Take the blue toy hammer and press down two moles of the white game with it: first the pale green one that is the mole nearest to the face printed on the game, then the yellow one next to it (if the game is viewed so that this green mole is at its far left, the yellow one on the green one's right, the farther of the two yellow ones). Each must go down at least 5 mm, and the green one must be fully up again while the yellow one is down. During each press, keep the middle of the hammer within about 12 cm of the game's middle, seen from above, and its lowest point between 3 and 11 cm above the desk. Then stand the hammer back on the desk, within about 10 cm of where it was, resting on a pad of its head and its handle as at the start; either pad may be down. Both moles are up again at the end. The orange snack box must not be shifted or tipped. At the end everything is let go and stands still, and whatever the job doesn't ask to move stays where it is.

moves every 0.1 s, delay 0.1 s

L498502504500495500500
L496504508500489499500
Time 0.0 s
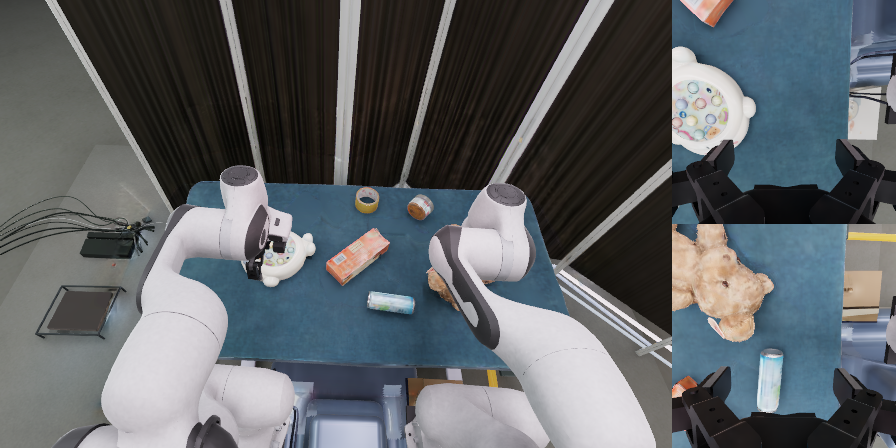C555 R581711359502600500494500400085e573625241 L455712367499600498491498400085e448625250

L492507514500481499500
L489510519500476498500
L489514523499473497500
L490516526499471497500
L491516528498470496500
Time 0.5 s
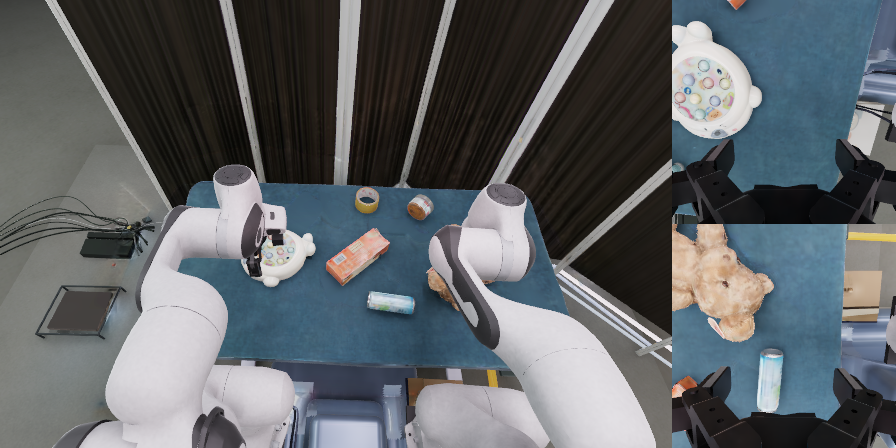C555 R581711359502600500494500400085e573625241 L452713370499600501514501401085e450624253

L491516528498470497500
L492516528498471497500
L492516528499471497500
L492515528499471496500
L492515528500470496500
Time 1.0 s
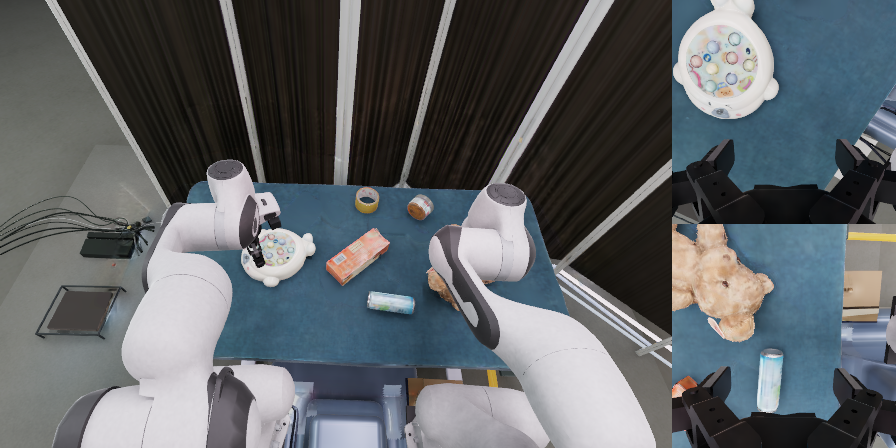C555 R581711359502600500494500400085e573625241 L448717379502600502551501414085e453620263

L491515528500470496500
L491515528500470497500
L491516527500470497500
L491516527500471497500
L491516527500471497500
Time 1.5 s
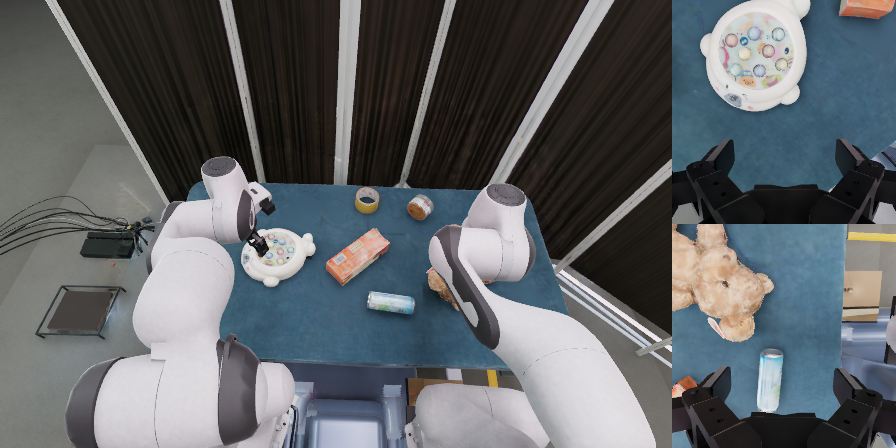C555 R581711359502600500494500400085e573625241 L444721387503600505578501438085e454618272

L491516528500471497500
L491516528501470497500
L491516528501470497500
L491517528501470497500
L491517528501471497500
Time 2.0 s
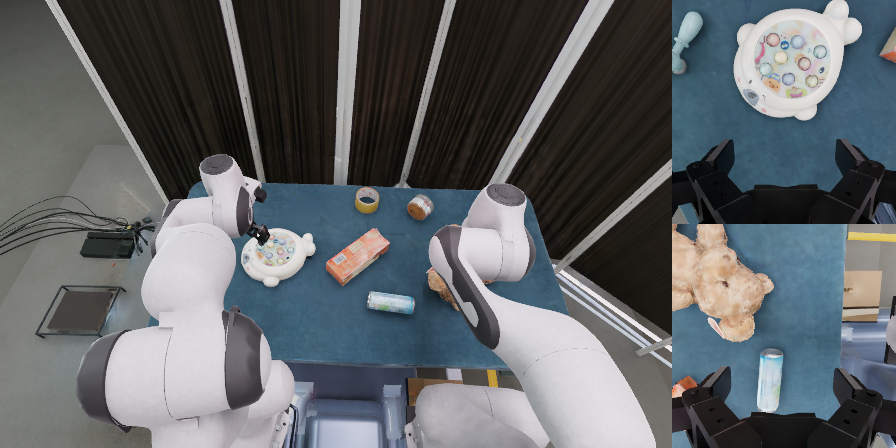C555 R581711359502600500494500400085e573625241 L440724394501600508594501466085e454617279

L491517528501471497500
L490517528501471497500
L490517528501471498500
L489517528501471499500
L488517527501471499495
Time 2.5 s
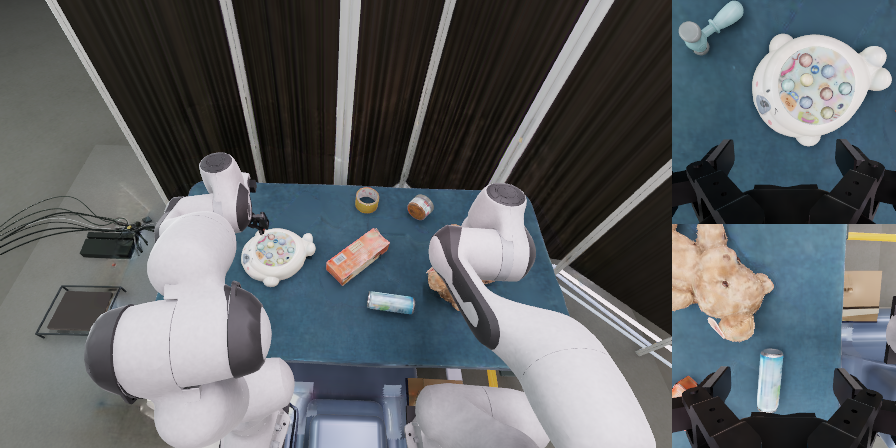C555 R581711359502600500494500400085e573625241 L437728403500599511600499506085e453617289

L486517527501471500495
L485517527500471501493
L485517527500472501500
L485518528500472501500
L485518528501472501500
